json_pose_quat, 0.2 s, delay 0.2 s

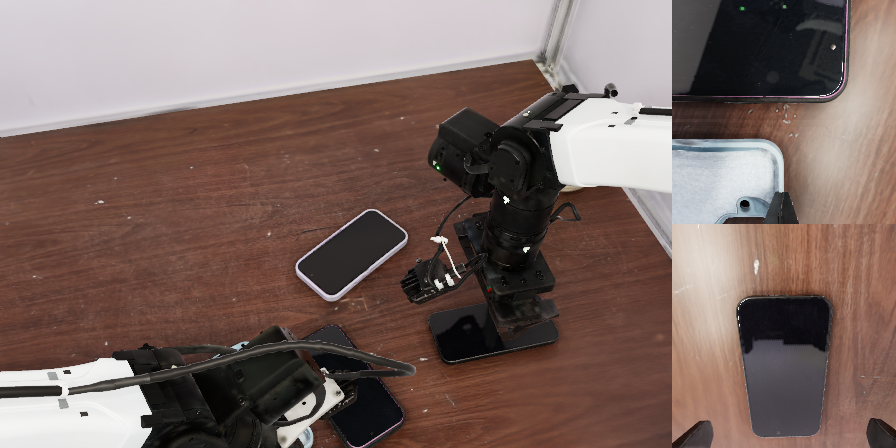R 248 -264 73, -1 0 -100, 100 -2 -1, 92. L 141 -2 20, 14 -34 -93, -93 -36 -1, 1. Camera -124 2 705, 63 -14 -76, -22 -98 0
{"right": {"position": [0.248, -0.264, 0.073], "rotation": [0.001, -0.713, -0.701, 0.005], "gripper": 0.092}, "left": {"position": [0.141, -0.002, 0.020], "rotation": [0.103, 0.809, -0.558, 0.155], "gripper": 0.001}}

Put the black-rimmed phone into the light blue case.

{"right": {"position": [0.246, -0.264, 0.028], "rotation": [0.006, -0.713, -0.701, 0.019], "gripper": 0.093}, "left": {"position": [0.142, -0.002, 0.018], "rotation": [0.101, 0.809, -0.558, 0.156], "gripper": 0.000}}
